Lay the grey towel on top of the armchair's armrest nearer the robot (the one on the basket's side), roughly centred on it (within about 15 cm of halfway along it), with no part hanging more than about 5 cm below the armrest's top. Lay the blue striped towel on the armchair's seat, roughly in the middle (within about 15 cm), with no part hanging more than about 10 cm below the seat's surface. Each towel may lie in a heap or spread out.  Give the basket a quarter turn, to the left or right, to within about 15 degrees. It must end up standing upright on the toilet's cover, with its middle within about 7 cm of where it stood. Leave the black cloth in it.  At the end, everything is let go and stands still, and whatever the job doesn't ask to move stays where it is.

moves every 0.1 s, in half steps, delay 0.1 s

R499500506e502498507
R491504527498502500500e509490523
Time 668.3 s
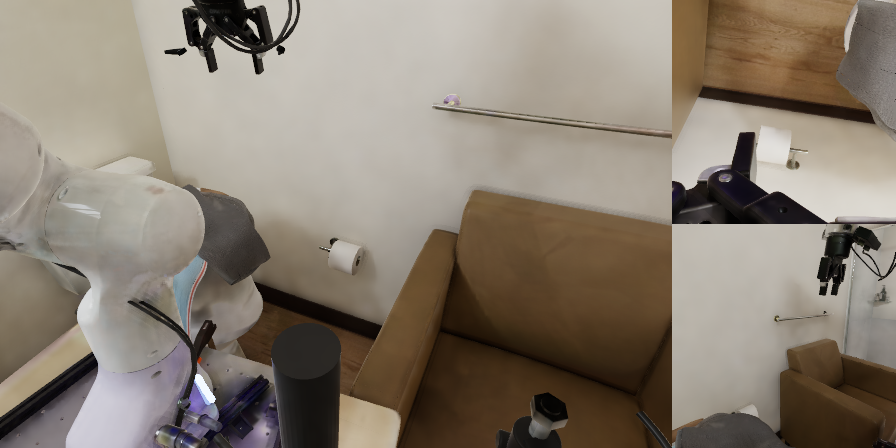C532 R453536433506599512404502528088e418481310

R480508557497504497500e518478550
R464516594495508495500e529466583
R444526632494510492500e536458622
R425540663492512492500e541456659
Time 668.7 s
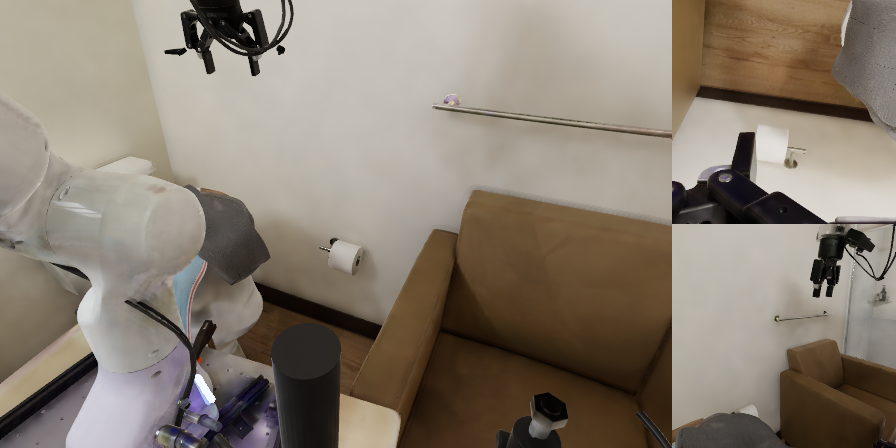C532 R449538439506599511404503529088e419479315

R400558685492514492500e540462689
R374580700491514494500e533476714
R348602703492514498500e523494730
R388576651494510499500e514504677
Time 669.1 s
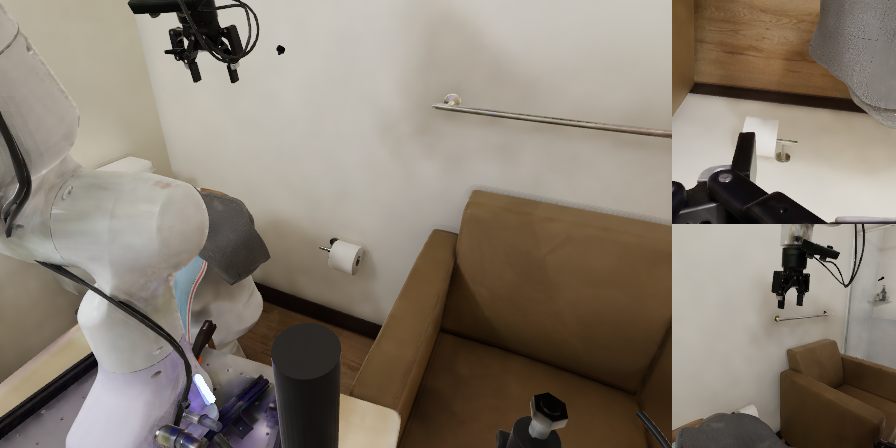C532 R433548463510599508406506534088e424474336

R374590644496510501500e506520677
R350602638497512503500e495538678
R312624635497512505500e484556688
R353598602497510503500e485550645
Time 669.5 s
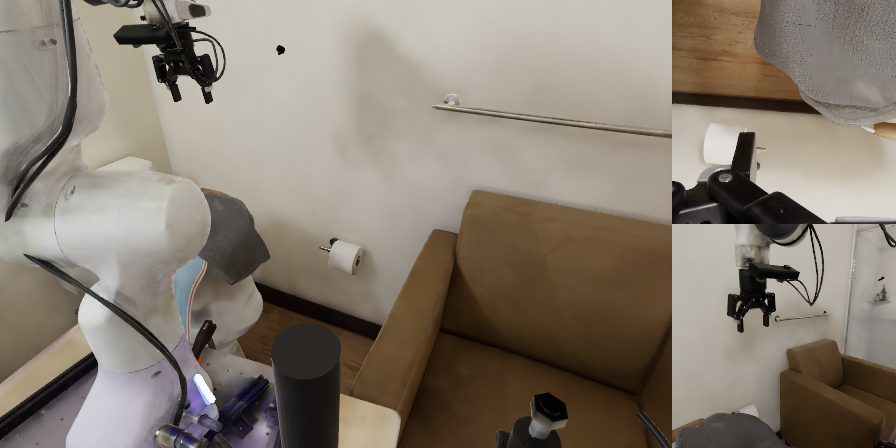C532 R411564482508600505408506538088e425476361

R346610589497510505500e477562643
R348614580496512507500e471572635
R337618569496514509500e466580630
R340616555496514509500e462582618
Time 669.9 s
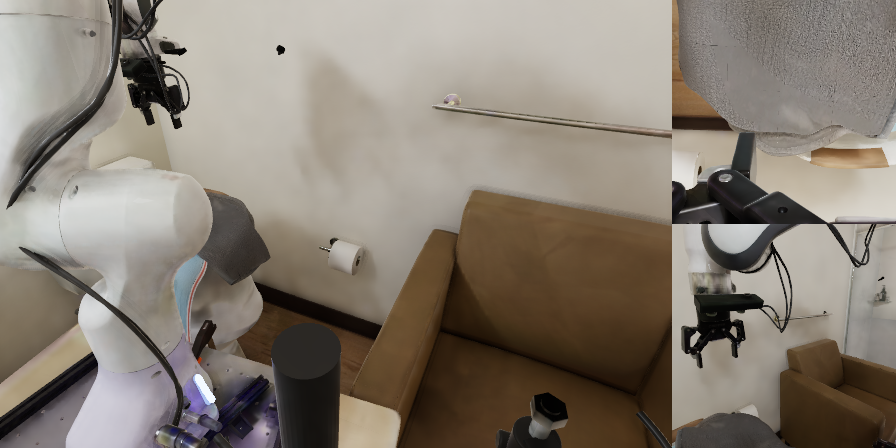C532 R386582493504600502409503542088e421484381

R367600545496512507500e468576597
R411568536499510506500e477558568
R455532530501508502500e487536542
R484504525502506500500
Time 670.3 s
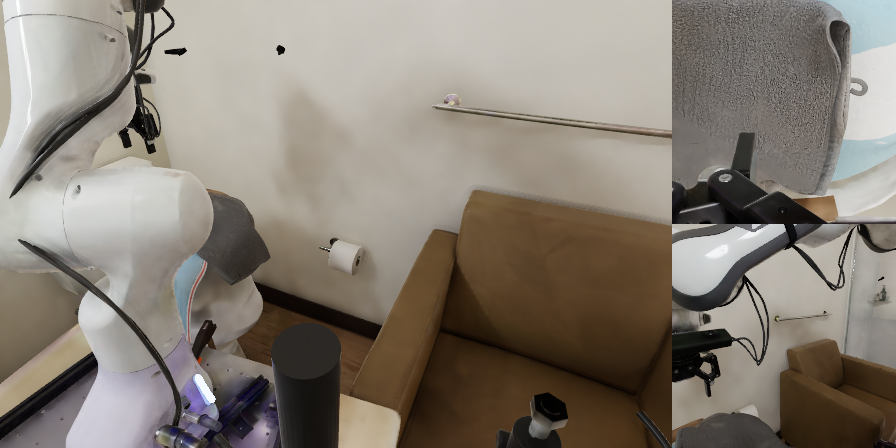C532 R366598496500600499411501546088e417493394

R497490520
R501486515
R501490511
R502494507
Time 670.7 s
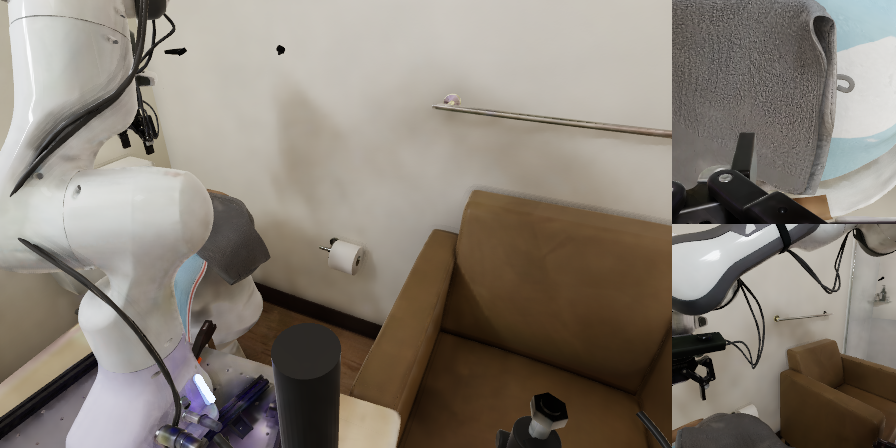C532 R364598498499600500412500547088e416495396

R501496504
hold
hold
hold
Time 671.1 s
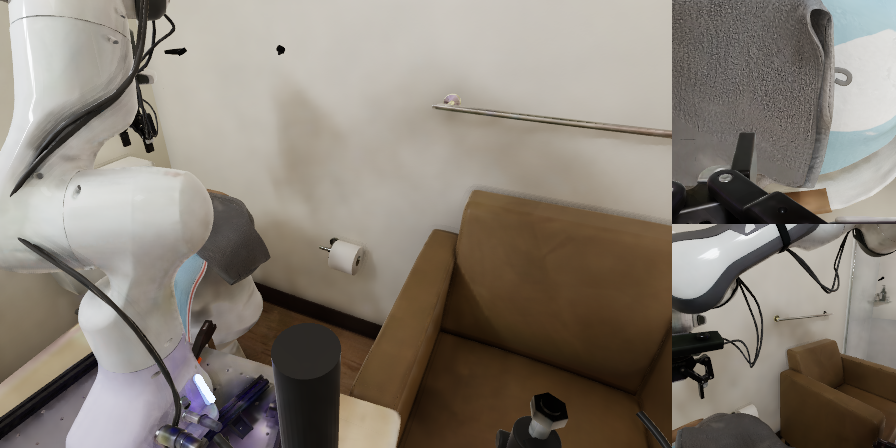C532 R364598499500600501412500548088e416495396

hold
hold
hold
hold
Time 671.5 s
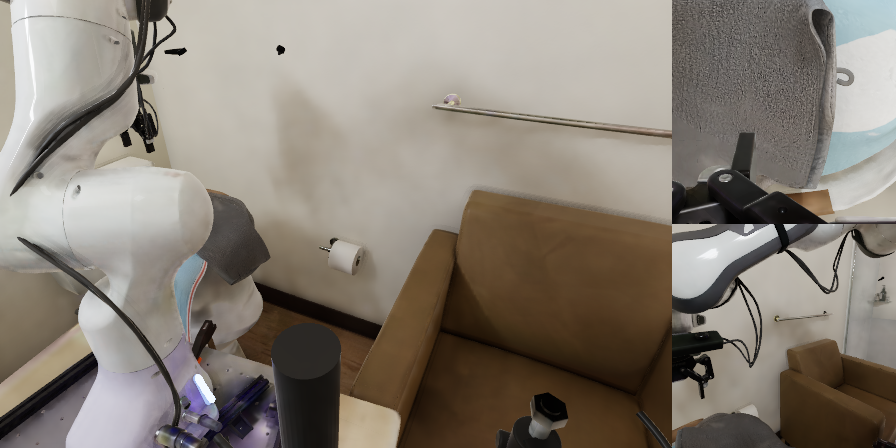C532 R365598499500600500412500548088e416496396

hold
R505526505
R512550511
R516578518
R516594527
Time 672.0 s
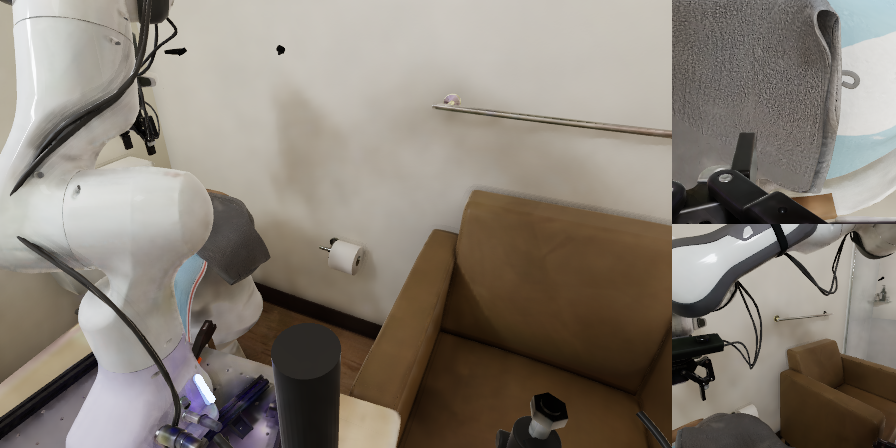C532 R365601499501600499412501548088e416497398

R514588528
R513588530
R515586532
R513574532
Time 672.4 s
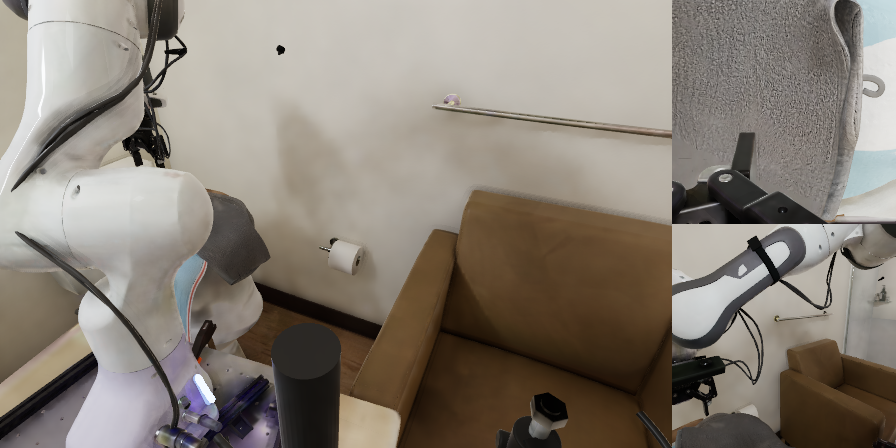C532 R368614501501600497412502548088e417502403

R511580532504498501500
R509584529
R508584527
R506582524
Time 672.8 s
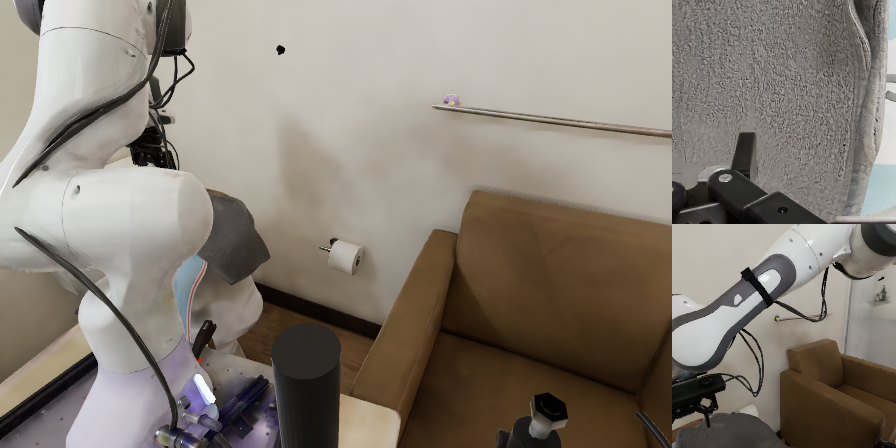C532 R370626503501600497413502548088e417508408

R503578521
R501574519506496501500
R498564516506496500500
R498556516506496500500
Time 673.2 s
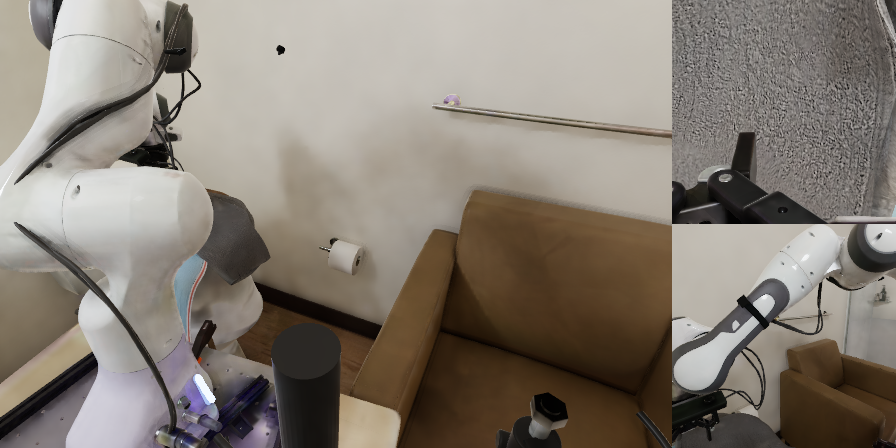C532 R371638504500600496413501548088e417515412

R498542516506498500500
R499532514507498498500
R499522514507498498500
R499514514507498498500
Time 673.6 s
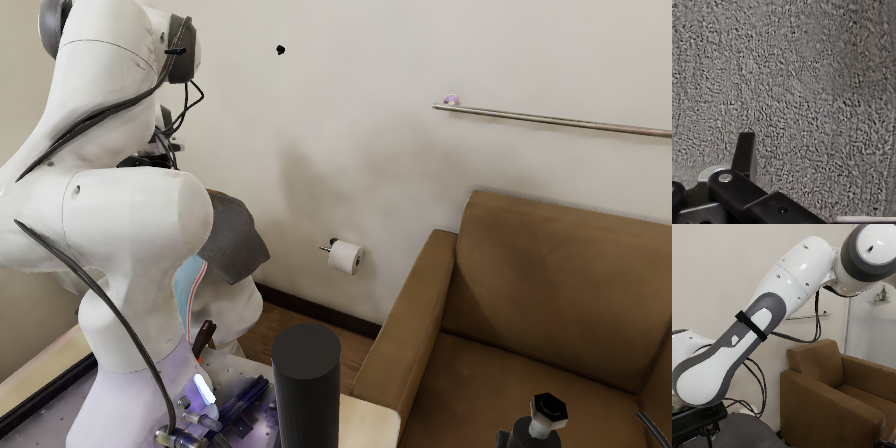C532 R371644504499600496412501548088e416518414

R505508512507498498491
R511504507507498498491
R517498504507498498480
R523492499507496498487
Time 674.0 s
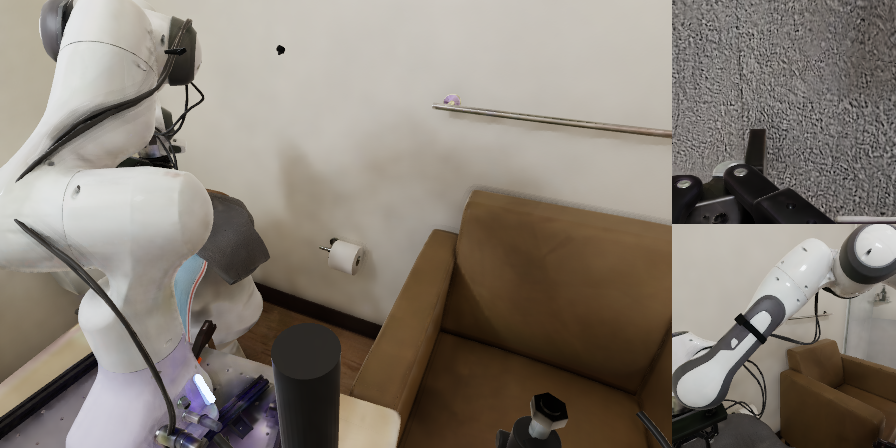C532 R371645505499600496413501549077e416519414

R526482494507496498475
R530474489506496500485
R534462486506496500470
R535456482506496500480
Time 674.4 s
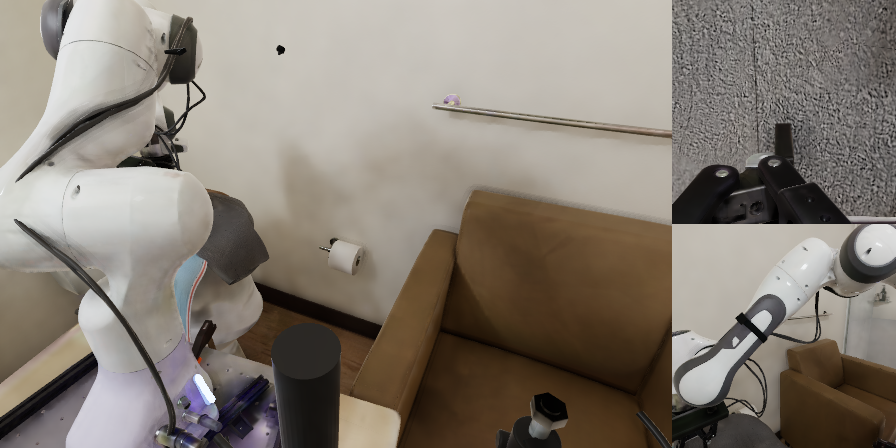C532 R373644505500600497413501549053e417518414

R534454478504494499467
R531456475504494499473
R529464474502494500463
R527470474502494500466
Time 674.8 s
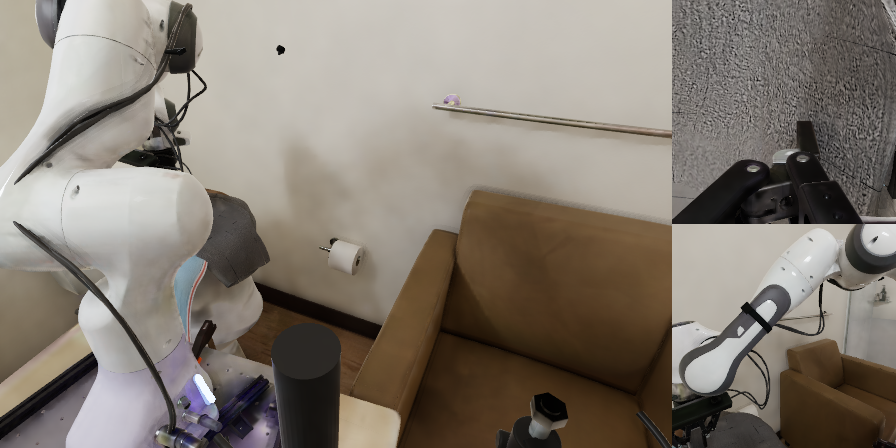C532 R376639505501600498413501549034e418514412

R525476475502496500466
R520478476501496502466
R520460476
R523440475
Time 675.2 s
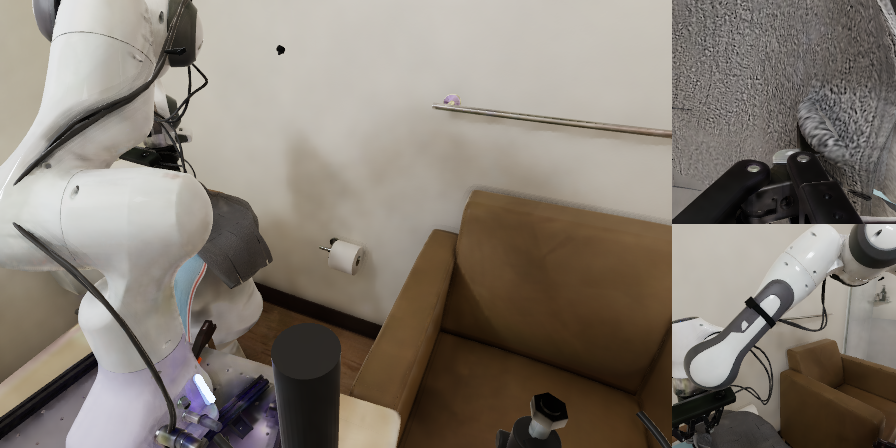C532 R379637504501600498413502549033e420511410

R530410472
R537388468
R540374463
R541368459
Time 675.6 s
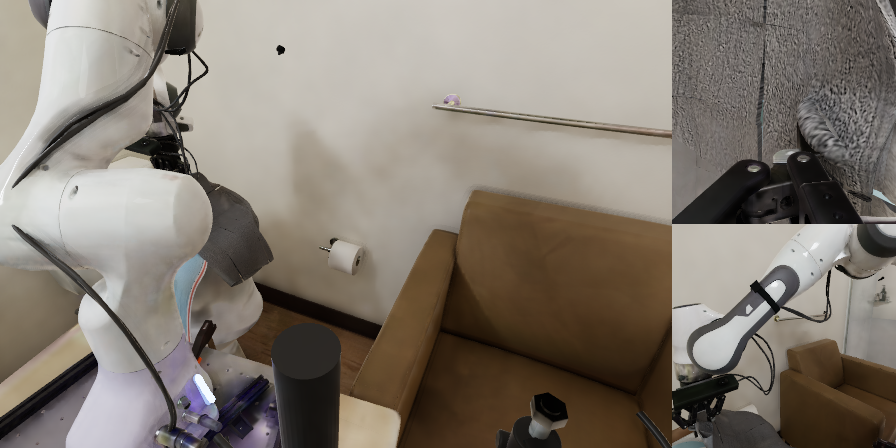C532 R382627504501600499413501549033e422506406

R540370454
R539374452
R541368450500500502490
R544362449
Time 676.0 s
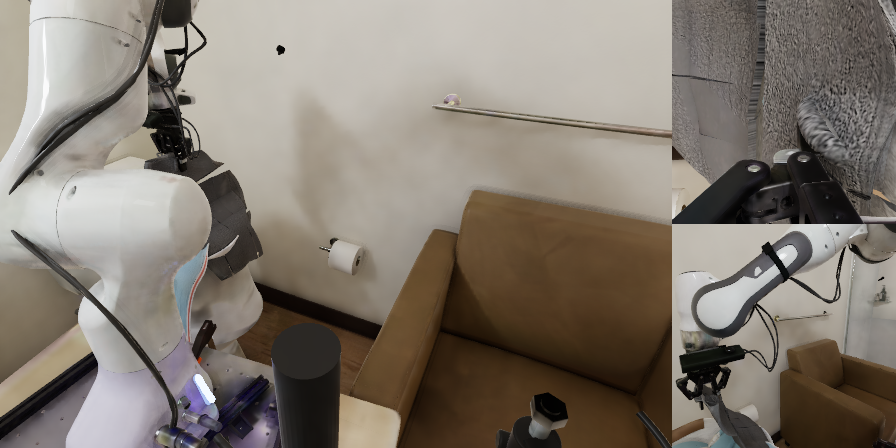C532 R387609502501600500413501549033e424496398

R548352448499504504490
R548346446499504504490
R550342447499506504490
R550342449499506504490
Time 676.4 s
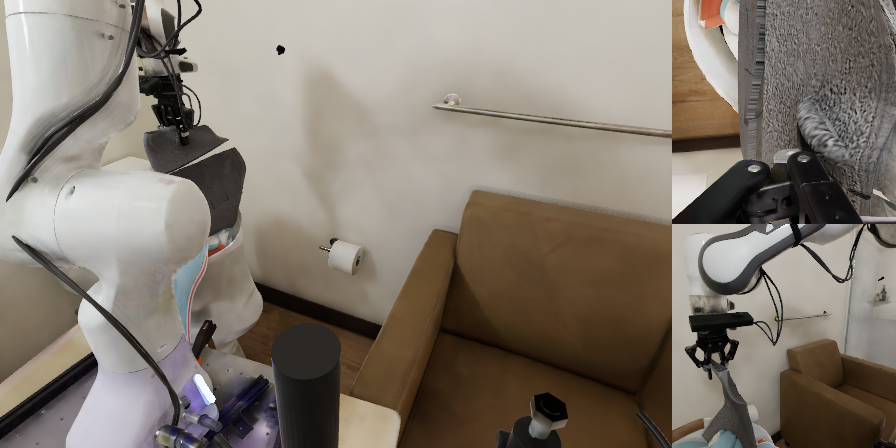C532 R394588499502600499415502552033e426488388

R547344452501506504490
R546342456501504504490
R543352461500504506490
R539360466500504506490
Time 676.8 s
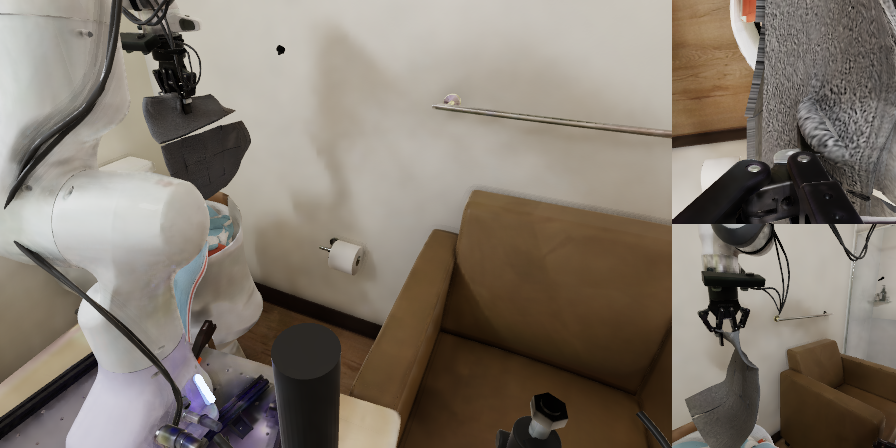C532 R402566493503600499418503556033e426482378

R531384473500502506490
R526402478502502509490
R512438484502500509490
R504464491500498508490
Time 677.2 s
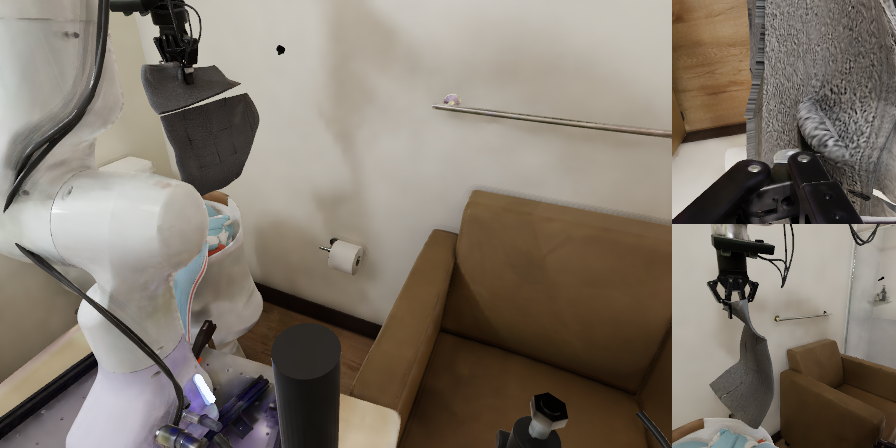C532 R408549490504600499420504559033e426479372

R498482493500496508490
R497490495500496508490
R497492497500496508490
R497492497500496508490
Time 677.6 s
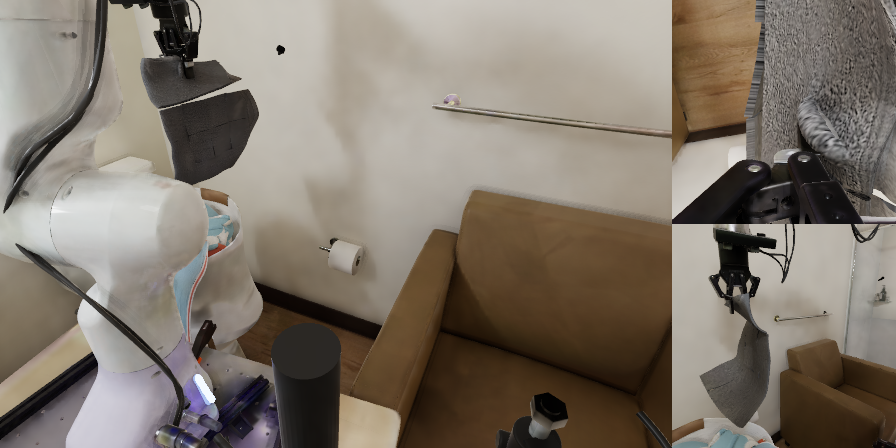C532 R409547489503600499420503560033e427479371

R497492497500496506490
R497492497
R497492495
R497494495
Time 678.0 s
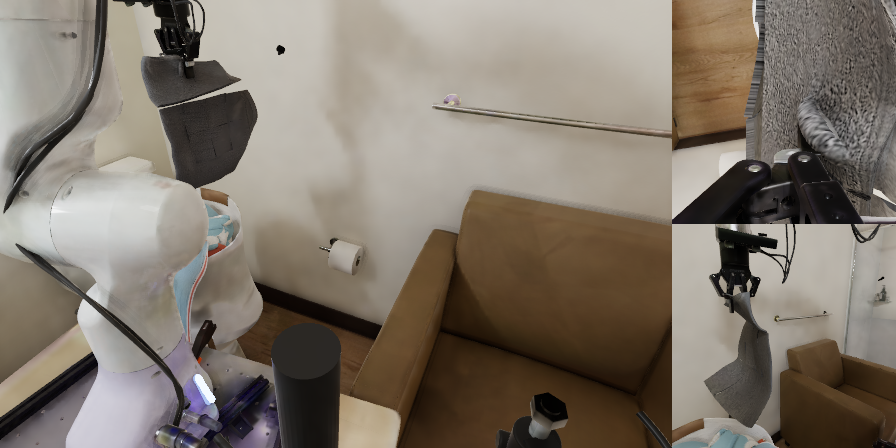C532 R409546490500600498419501559033e427479371

R497496495
hold
R500504498
R502504499
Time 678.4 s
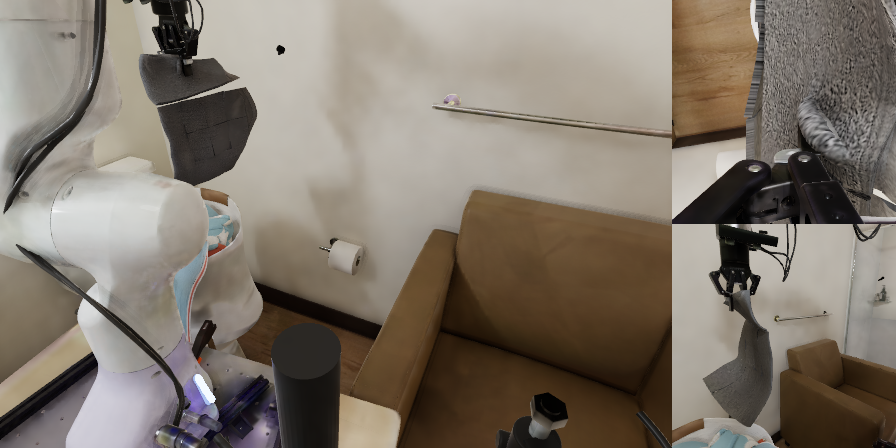C532 R408545489500600499419500558033e427479371

R502504499
R502504500
R500504500
R500504500
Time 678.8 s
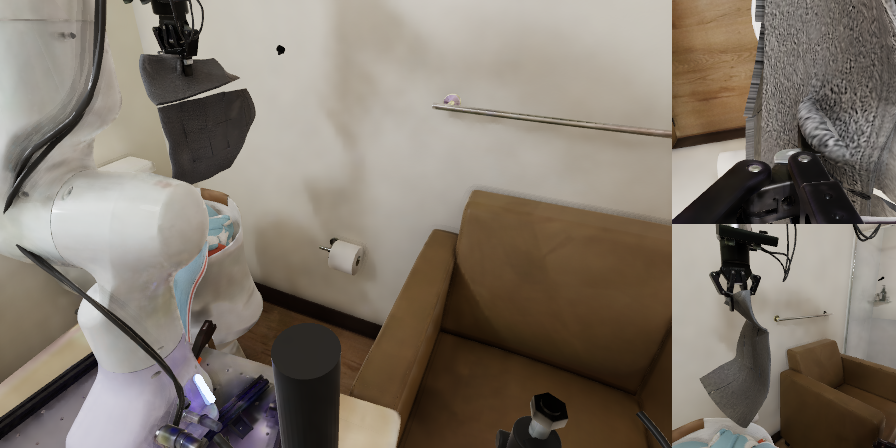C532 R408545489500600499419501558032e427479371

hold
hold
hold
hold
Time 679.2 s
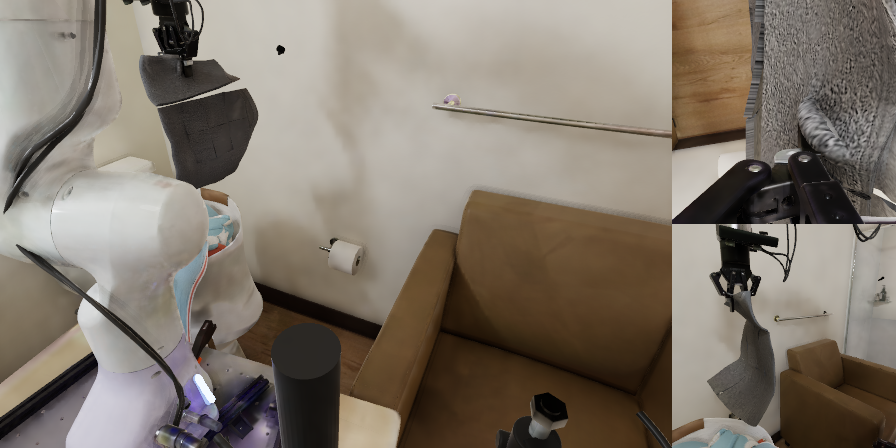C532 R408546489500600498419501558032e427479371

hold
hold
hold
hold
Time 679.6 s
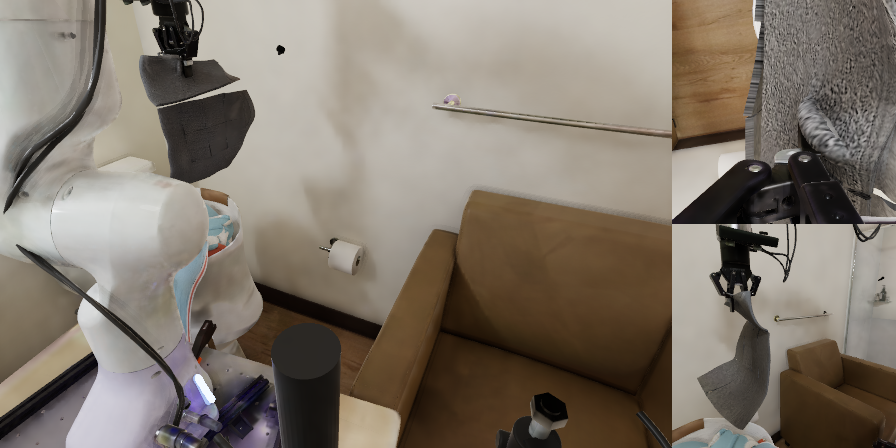C532 R408546489500600498419501558032e427479371

hold
hold
hold
hold
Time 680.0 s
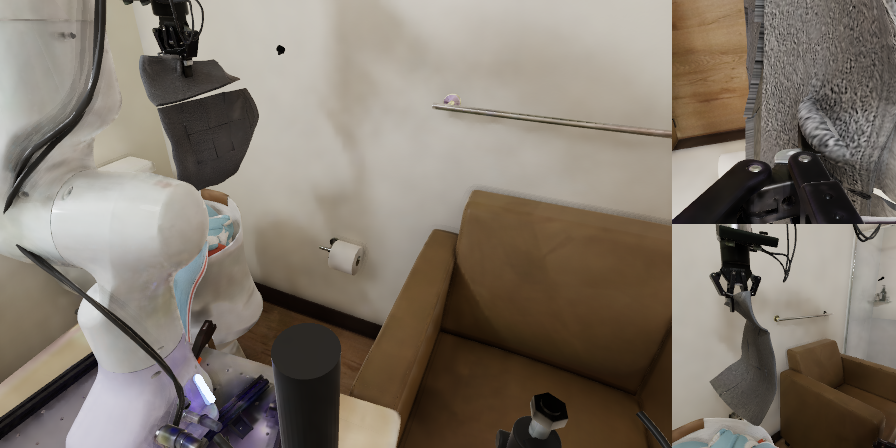C532 R408546489500600498419501558032e427479371

hold
hold
hold
hold
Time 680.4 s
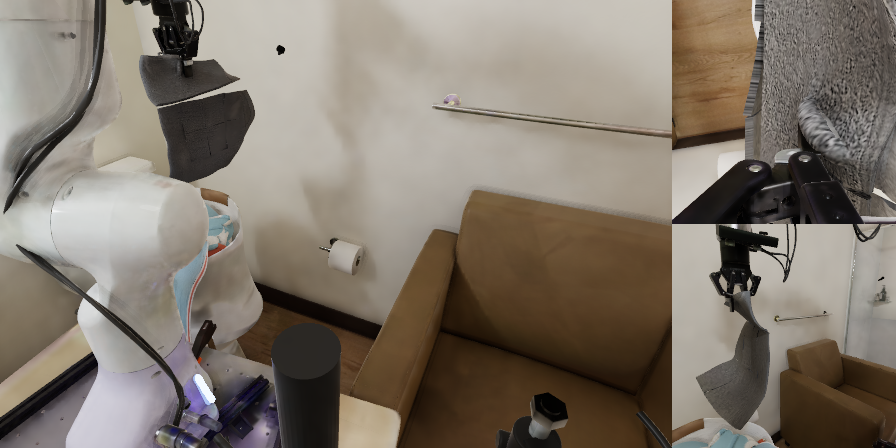C532 R408545489500600499419501558032e427479371

hold
hold
hold
hold
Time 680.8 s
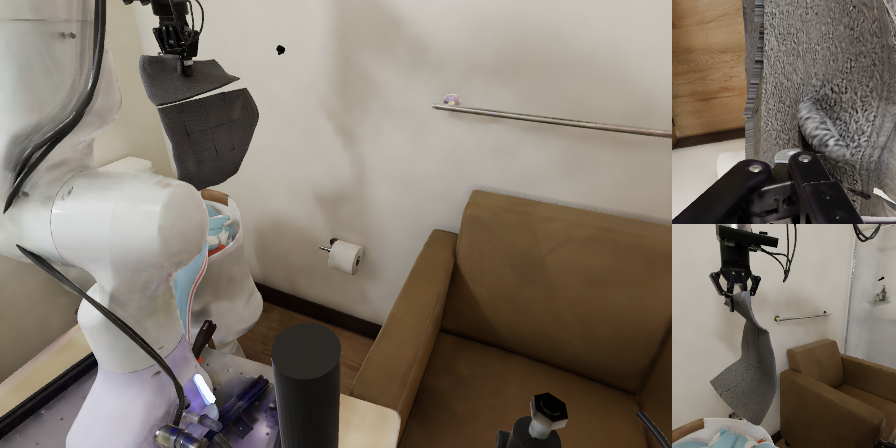C532 R408545489500600499419501558032e427479371

hold
hold
hold
hold
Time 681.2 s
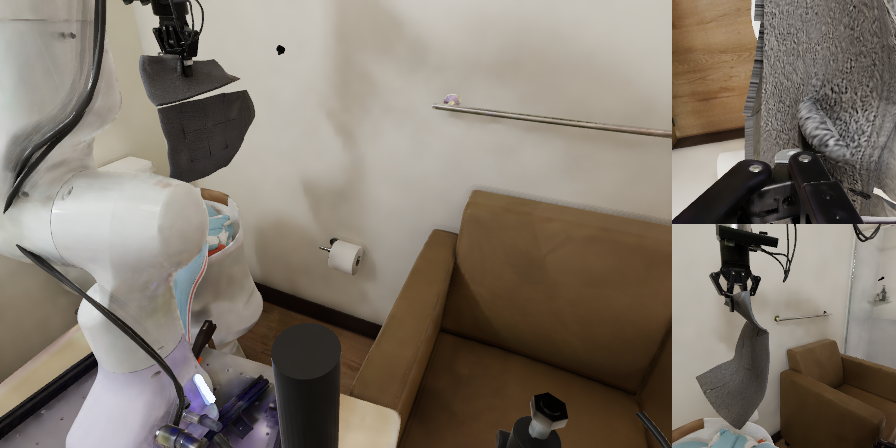C532 R408545489500600499419501558032e427479371

hold
hold
hold
hold
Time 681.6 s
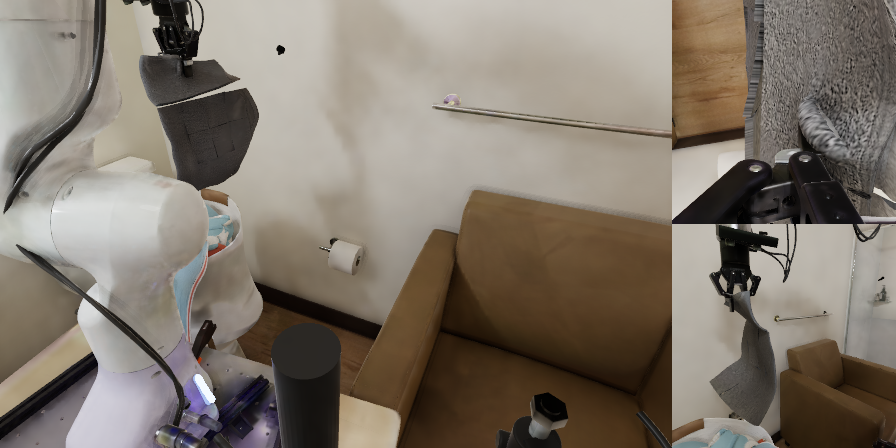C532 R408546489500600499419501558032e427479371

hold
hold
hold
hold
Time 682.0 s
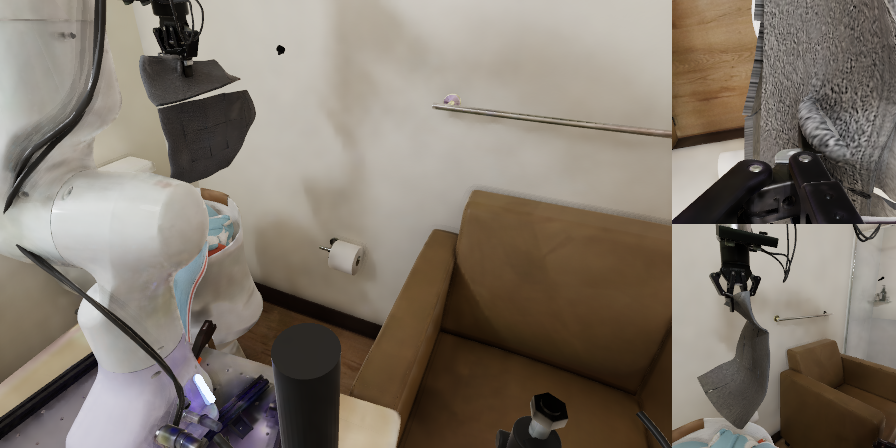C532 R408546489500600499419501558032e427479371

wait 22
R530504497500508500490
R559508494500516500490
R561508495500516500490
R574510492500520500490
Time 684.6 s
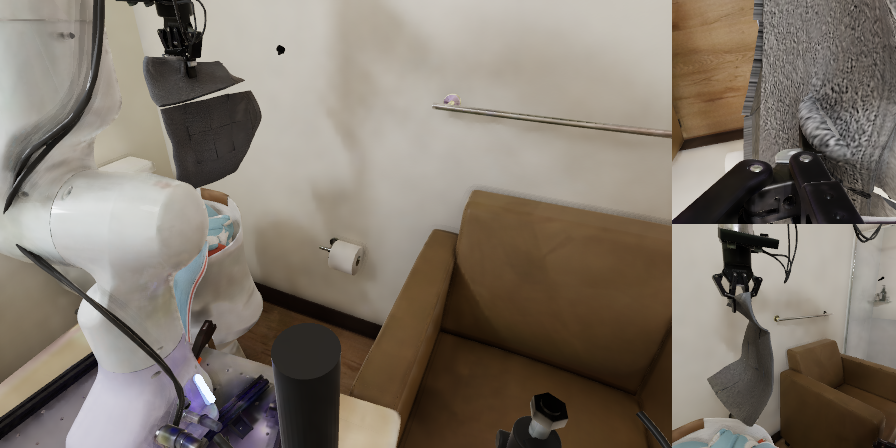C532 R412546489500600499421501562032e427479370

R579510489502522500490
R583512488502524500490
R590512485502524500490
R590512485500526502490
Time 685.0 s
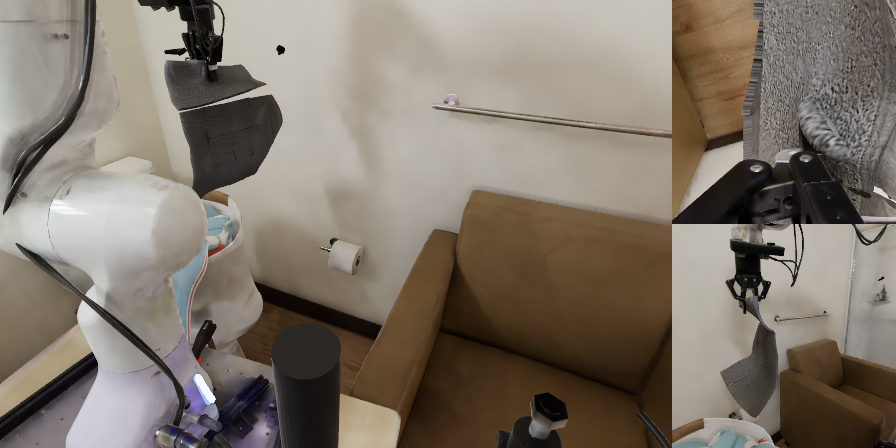C532 R425548489501600499429502570031e429478369

R588512485500526502490
R588512487501526502490
R587512489501526502490
R583512488501526502490
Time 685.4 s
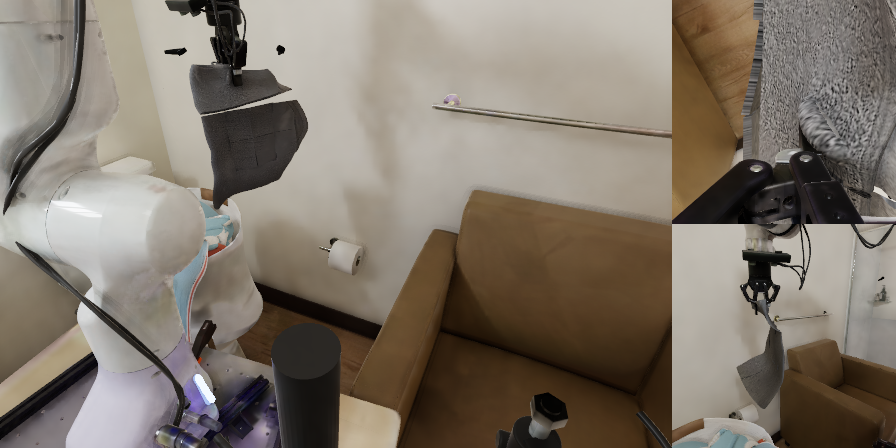C532 R439550487502600499438502579031e431478368

R585512488501526504490
R585512488501528504490
R583512490501526504490
R582512492501526504490
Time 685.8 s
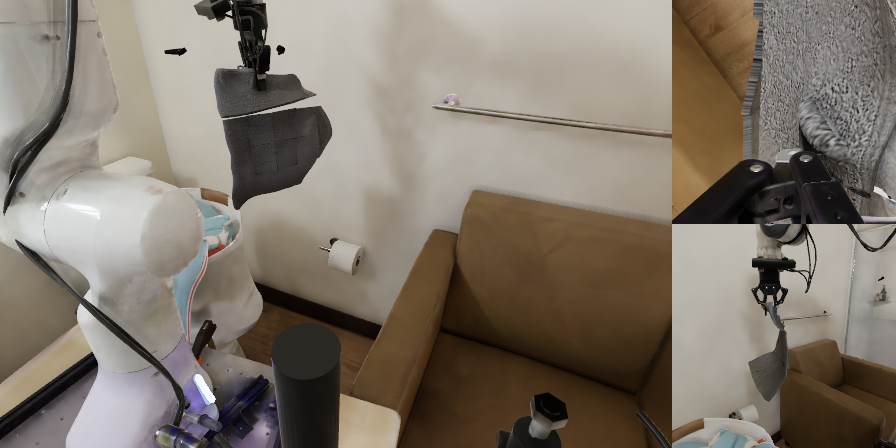C532 R454552485502600499450502586031e433478367

R584514494501526504490
R583516498501526504490
R584518500501526504490
R586520503501528504490
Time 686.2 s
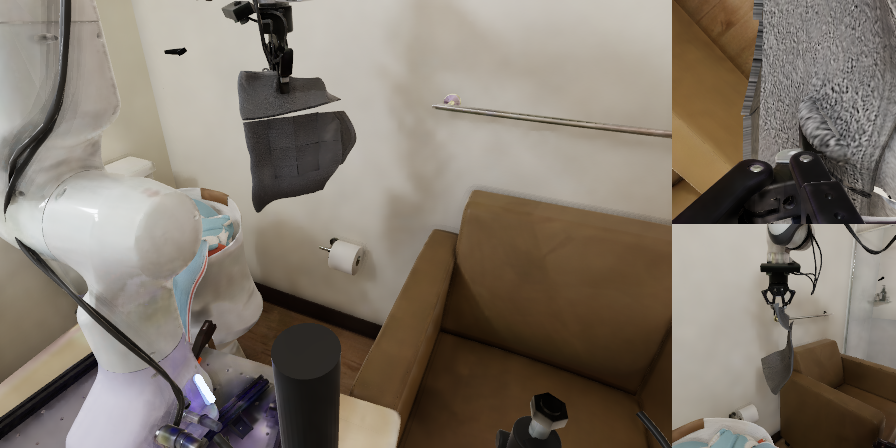C532 R468554483502600499462502592031e436478367

R583520504501526504490
R587518505501526504490
R589516508501526504490
R588514512501526504490
